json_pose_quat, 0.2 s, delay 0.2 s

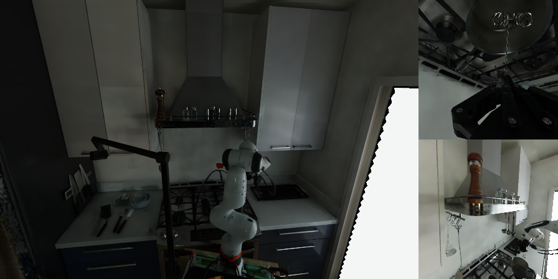R 554 10 264, 13 64 -76, -96 26 5, 2. Camera -803 -41 1051, 94 20 -29, 21 -98 1
{"arm": {"position": [0.554, 0.010, 0.264], "rotation": [0.261, -0.564, 0.749, 0.232], "gripper": 0.002}}

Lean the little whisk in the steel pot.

{"arm": {"position": [0.542, 0.038, 0.224], "rotation": [0.290, -0.591, 0.713, 0.242], "gripper": 0.000}}
